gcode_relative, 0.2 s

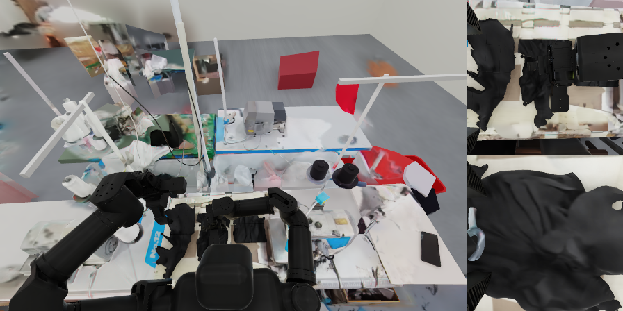R 365 91 31, 11 6 -99, -9 99 5, 80. L 302 204 404, 3 -21 -98, -100 1 -4, 94. Camera -52 -39 1123, 66 0 -75, -4 -100 -3

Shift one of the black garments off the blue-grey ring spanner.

T1 G91 G1 X0.7 Y0.0 Z-1.8 A0.0 B0.0 C0.0 S80.3
